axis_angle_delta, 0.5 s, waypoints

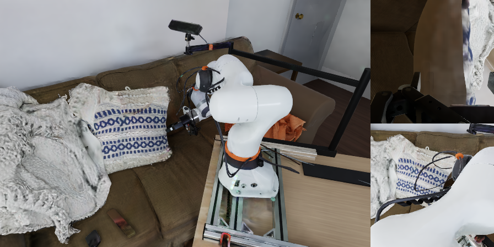R 404 436 141, -64 74 -21, -69 -43 58, 88. Camera -672 38 1041, 78 20 -59, 24 -97 0

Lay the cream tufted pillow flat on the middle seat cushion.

position: -1.9 2.6 -0.8; rotation: 0.15 -0.13 -0.98 0.4
